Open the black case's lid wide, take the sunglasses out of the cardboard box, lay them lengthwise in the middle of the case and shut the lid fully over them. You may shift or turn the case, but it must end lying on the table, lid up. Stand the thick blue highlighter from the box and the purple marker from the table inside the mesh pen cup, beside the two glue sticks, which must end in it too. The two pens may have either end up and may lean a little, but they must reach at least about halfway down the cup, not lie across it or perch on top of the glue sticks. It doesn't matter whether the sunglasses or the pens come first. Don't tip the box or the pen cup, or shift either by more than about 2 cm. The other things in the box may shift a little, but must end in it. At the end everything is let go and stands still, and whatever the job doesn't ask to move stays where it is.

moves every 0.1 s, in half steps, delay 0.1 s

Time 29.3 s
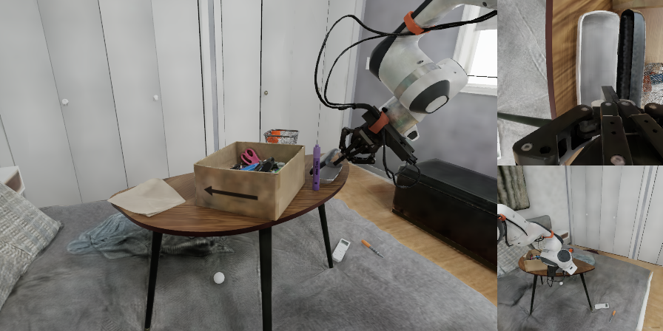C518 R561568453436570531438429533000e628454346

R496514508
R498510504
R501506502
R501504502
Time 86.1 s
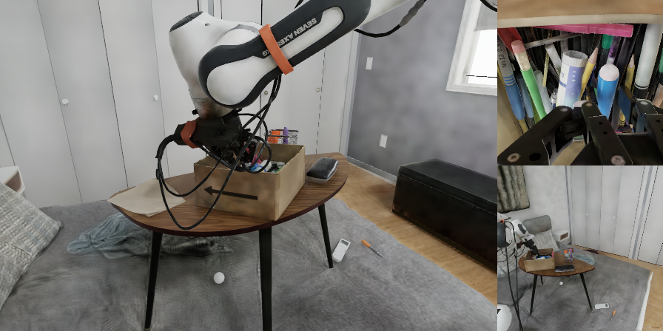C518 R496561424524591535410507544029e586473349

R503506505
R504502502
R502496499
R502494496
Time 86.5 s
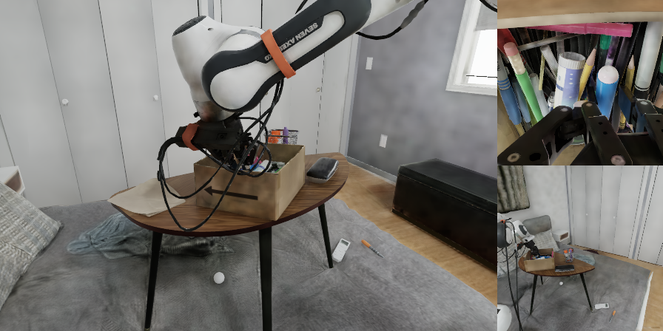C518 R496563425523591536411505545029e586473349

R502494496
R503496498
R503496501
hold
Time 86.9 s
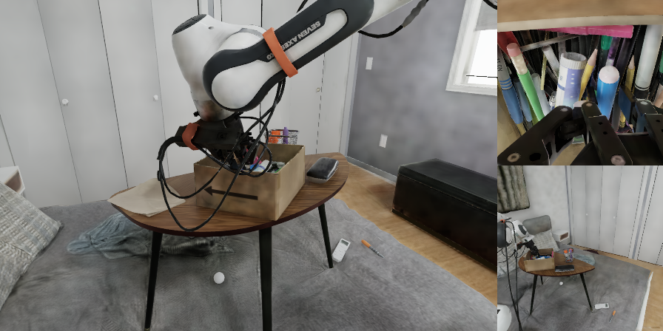C518 R496562425523590536410505544029e586472349

hold
hold
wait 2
R500500500499500498471
R500500500499500498471
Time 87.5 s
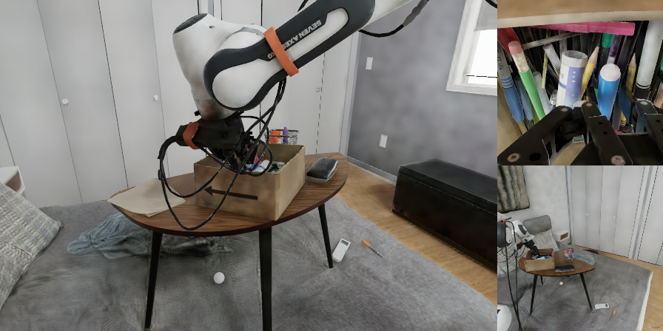C518 R496562425523590536411505544027e587472349

R500500500499500498474
R500502500499500498483
R499482498500500500483
R499464498500500500483
R497424495496504505490
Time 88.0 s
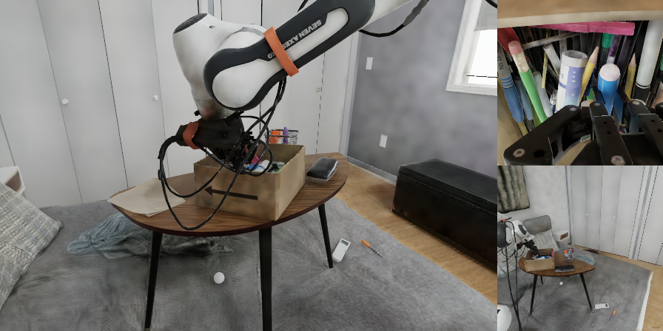C518 R496561425522590536411504544017e587472349

R496388491491506508490
R500366493484512519490
R505360497477514526490
R516382513471518532490
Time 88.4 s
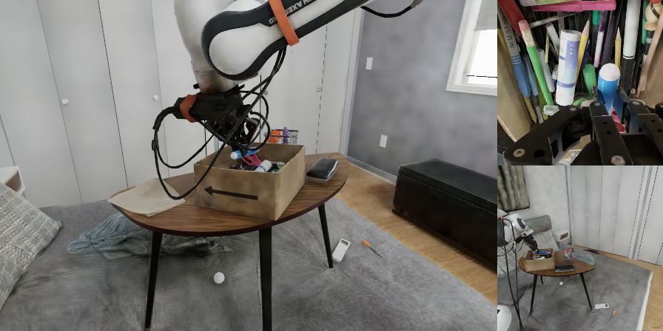C518 R496547425518592534412500548016e591469348

R525408526469518536490
R532436536467520537490
R534454542467520537490
R531462544470518540490
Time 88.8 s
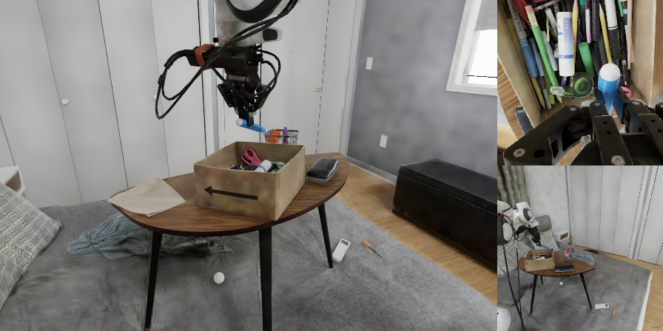C518 R501532430504598519419492558016e599464350

R529464546471518542490
R528464544471518542490
R530462543472520541490
R531462544472520541490
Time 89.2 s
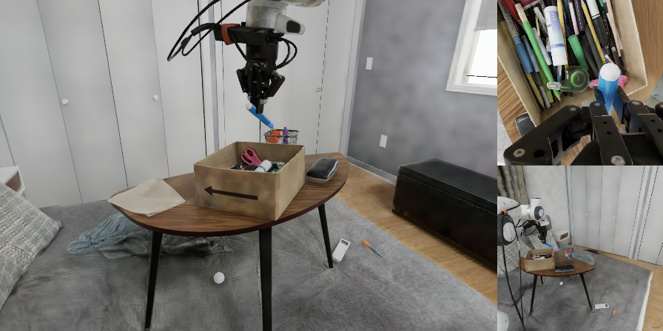C518 R506526439486599506428486568016e605462353

R531464544474520543490
R532470546474520543490
R534476549474520543490
R535482551474520543490
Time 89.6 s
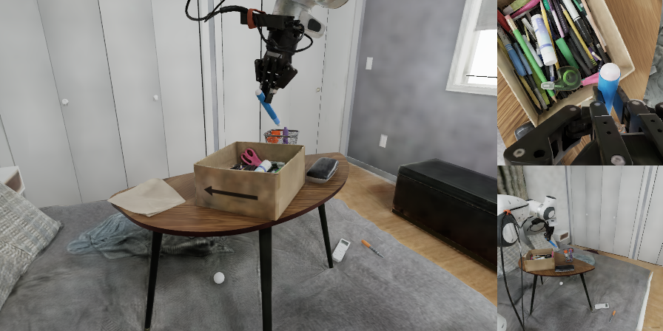C518 R512521447466594495439483578016e611461356

R535486554474522543490
R534490557474522543490
R533494558474522543490
R532498560474522543490
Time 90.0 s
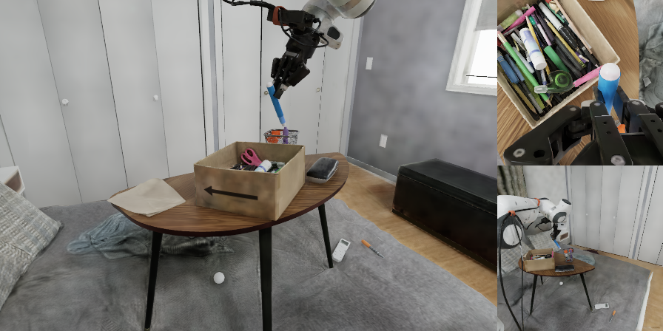C518 R519519455447584487452483586016e616461360

R532502563474522543490
R529504560475520541490
R525502553478518535490
R519500545480514531490
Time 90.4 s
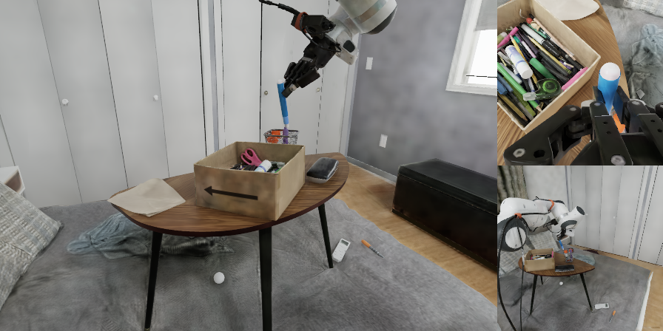C518 R525519464430570485466486593016e620463364

R507496527486508522490
R505494521488506518490
R503494518490504517490
R503494518490504517490
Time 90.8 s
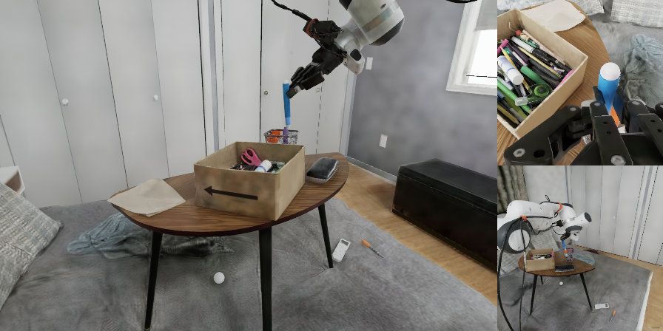C518 R529520469423562485473489596016e621464367

R504496519490504517490
R505496518491504516490
R504496519491504516490
R505496518491504516490
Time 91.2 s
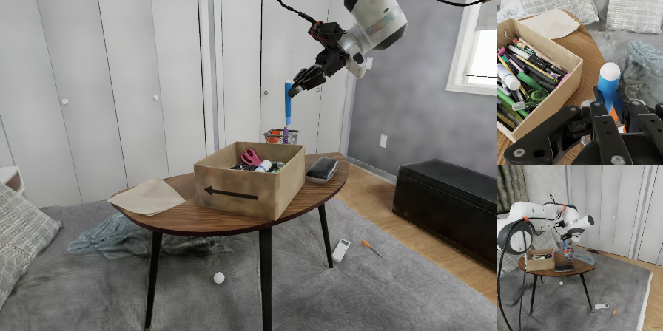C518 R530520472419556485476492597016e622465368

R502496513492502513490
R498496508495502511490
R495494506496500508490
R492494503497500507490
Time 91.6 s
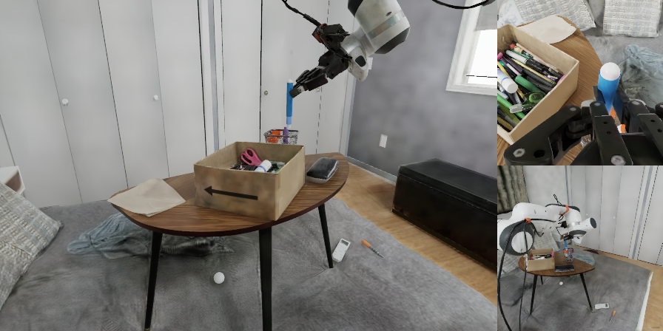C518 R531520473417553485479493597016e623465369

R492494503497498507490
R492494503497498507490
R495496503
R496498505
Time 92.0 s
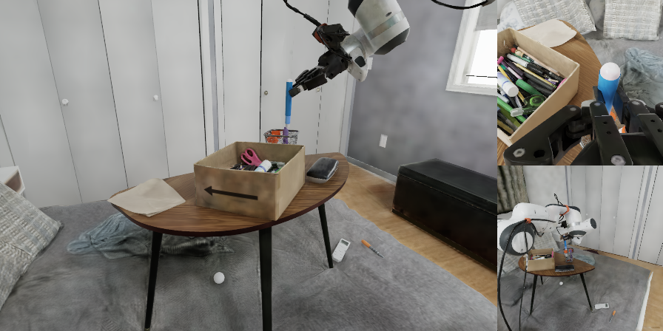C518 R531520473416551485479494597016e623465370

R499498506
R499498506
R501498504
hold
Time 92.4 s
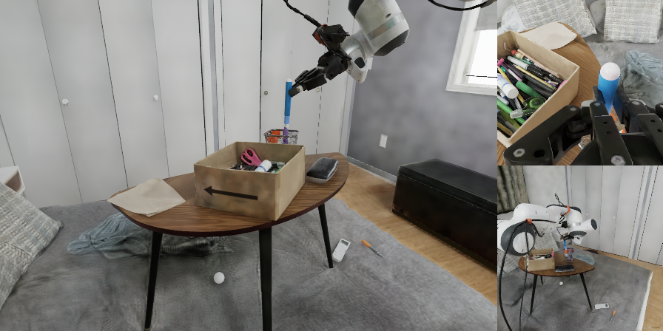C518 R530519473415550484478494597016e623466370

hold
hold
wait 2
R501526497
R504550495
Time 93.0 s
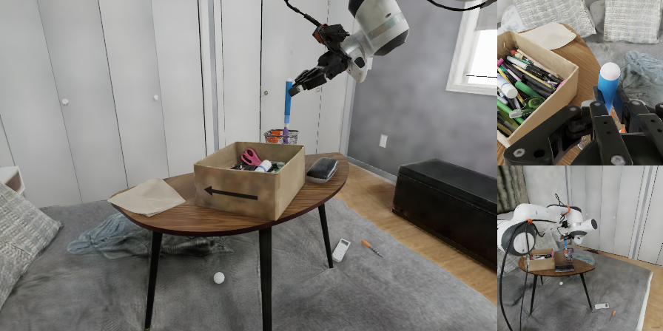C518 R531519474415550484478494597016e623466371

R504572495
R504584495
R502586496
R502578499
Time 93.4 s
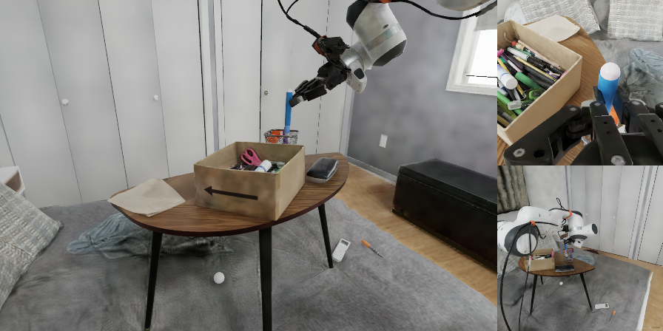C518 R531528473415550482476495597016e622468373

R502558499503506498490
R500548500503506498490
R499540498503506498490
R496536498
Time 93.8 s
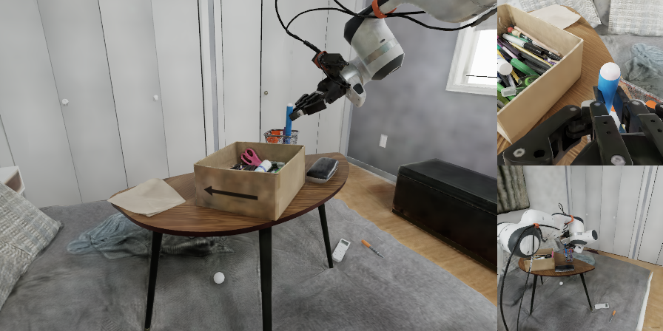C518 R531537473415550482477495597016e621470375

R496530498
R496526498
R494524499
R494524499
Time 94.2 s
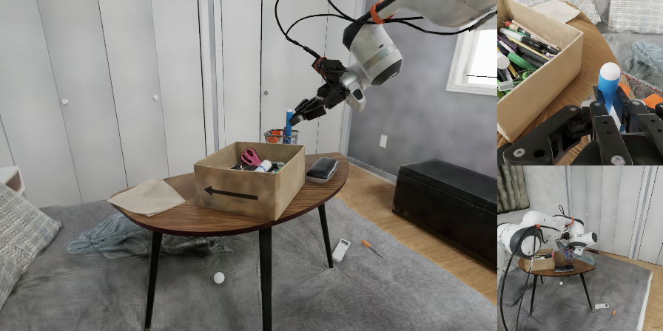C518 R531541474415550483477495597016e621470376

R494526499
R494528499
R494524499
R494518499
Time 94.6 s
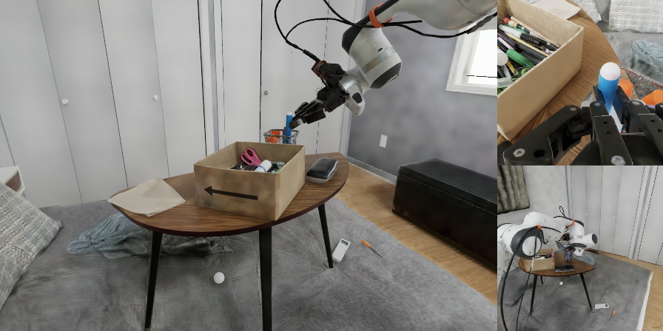C518 R531544474415550482477495597016e621471376

R494512499
R497510499
R498506497
R499502496
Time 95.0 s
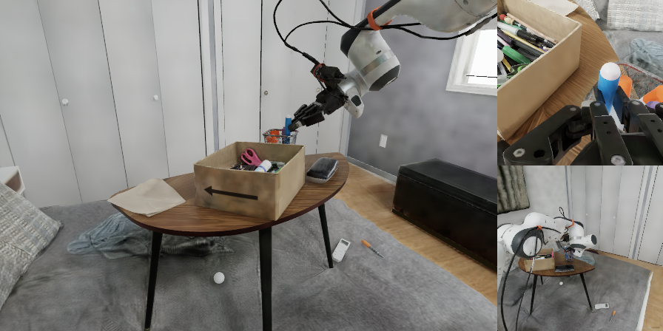C518 R530546474415551484478494597016e620471376

R502498496
R504494495
R505492497
R504494495
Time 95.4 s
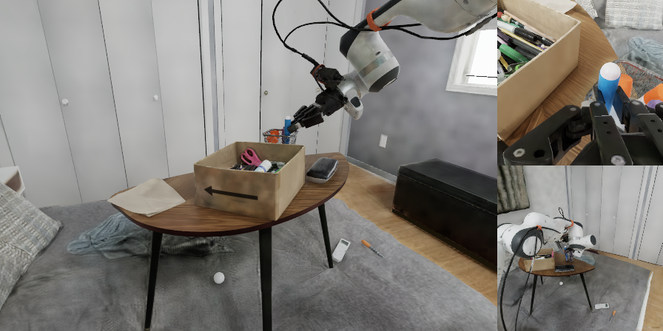C518 R530546474415551485479493598016e620471376

R502496496
hold
hold
hold
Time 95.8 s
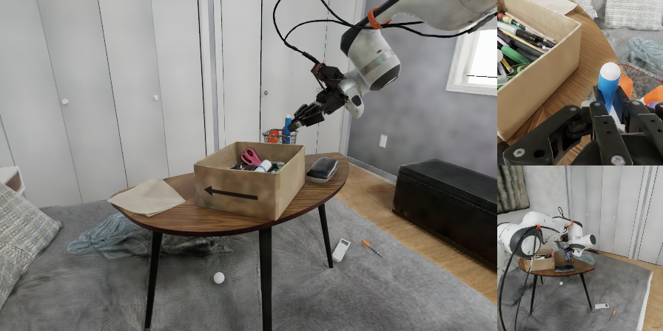C518 R530545473415551485479493598016e621470375

hold
R501502502498498501523
R501502502498498501523
R501502502498498501523
R501502502498498501516
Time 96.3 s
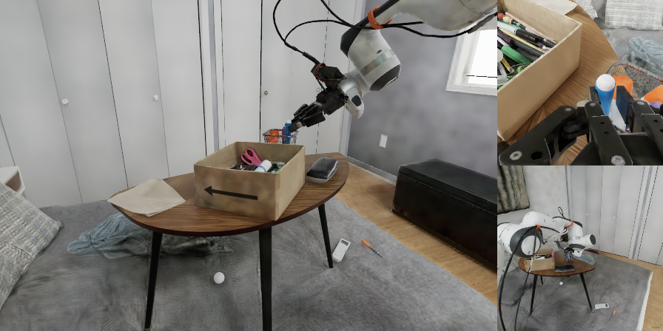C518 R530545473415551485479493598028e621470375

R512492504498498501507
R523482506
R537468508
R546456510
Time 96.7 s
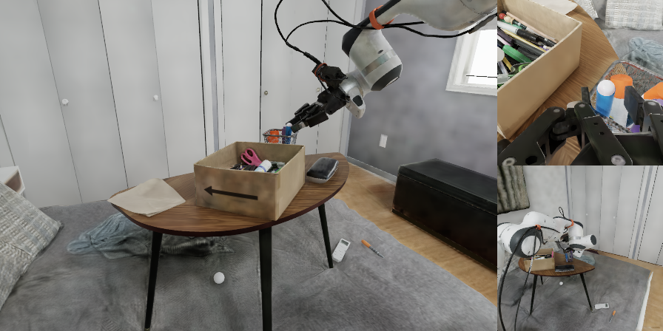C518 R532545474415551485479494598039e621470375

R556432510
R563416510
R567404509
R572400509
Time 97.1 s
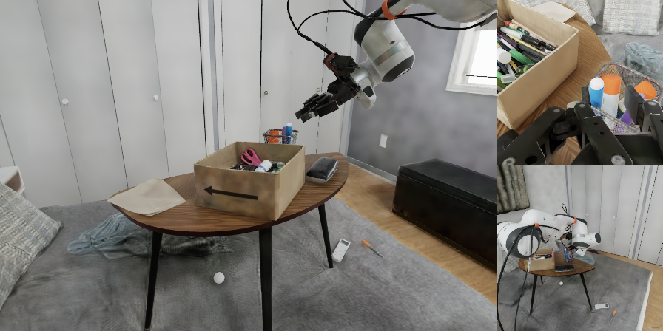C518 R540536476414548485479493598039e625468374

R552430505498500494500
R530462501498500494500
R510490498497498492500
R502504496497498492500
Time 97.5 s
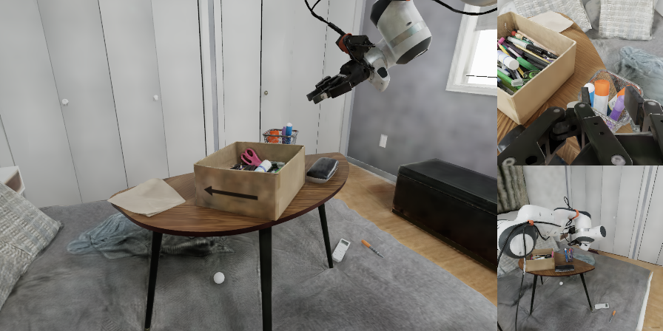C518 R547525477413548486480491598039e628466371

R501506497497498492500
R501506497497498492500
R499502498498498494500
hold
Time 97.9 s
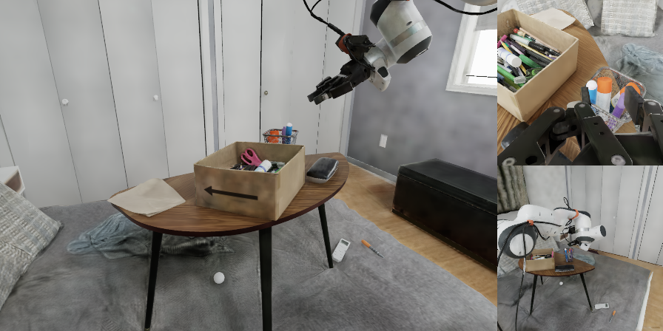C518 R548526476414550485479493598039e628465371

R497498502
R498498504
hold
R499502503
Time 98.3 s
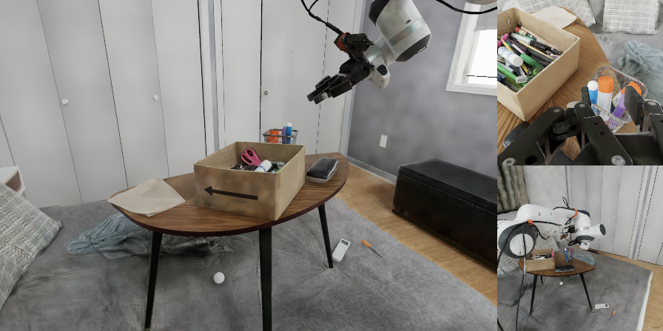C518 R547525476415551485479493597039e628466371

R499504503
R499504503
hold
hold
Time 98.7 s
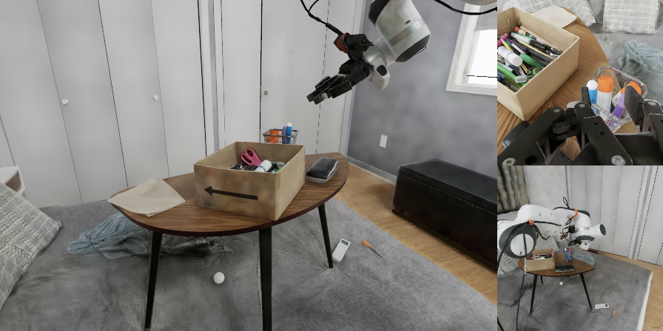C518 R547525477415551485479494597039e627466371

hold
hold
hold
hold
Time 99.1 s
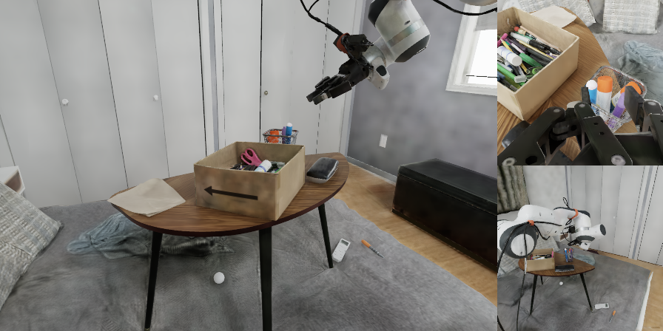C518 R547526477415551485478493597039e627466371

hold
hold
hold
hold
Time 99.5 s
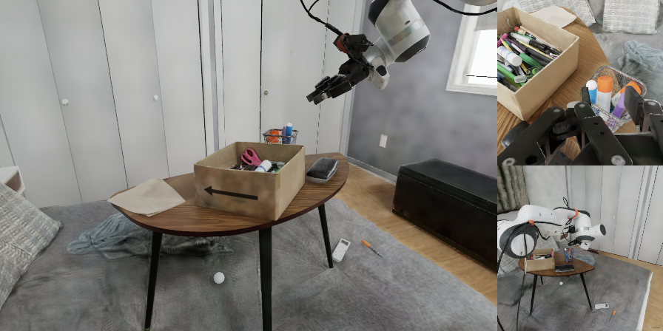C518 R547525477415551485478493597039e627466371

hold
hold
hold
hold
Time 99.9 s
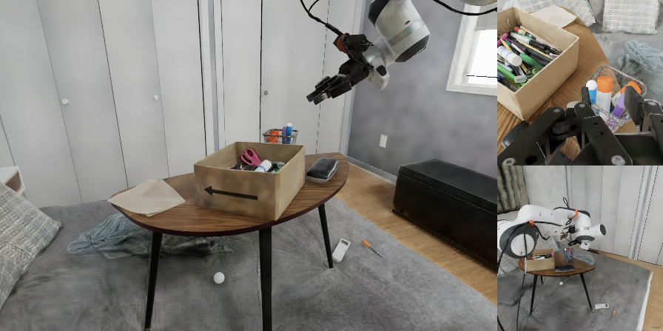C518 R547525477415551485478493597039e627466371

done
